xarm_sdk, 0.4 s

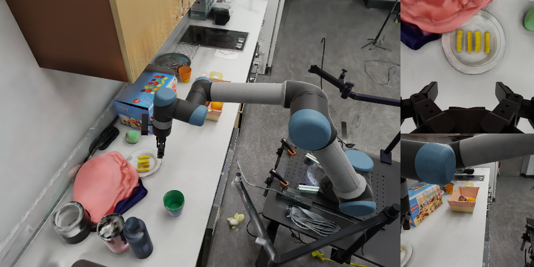R 696 406 321, 13 10 -99, 67 -74 1, 85. Camera 141 890 1188, 39 -55 -73, -81 -58 0
arm.set_servo_cartesian([696.5, 405.9, 320.8, 179.3, -9.6, 42.1])
arm.set_gripper_position(847)

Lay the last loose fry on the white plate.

finish()
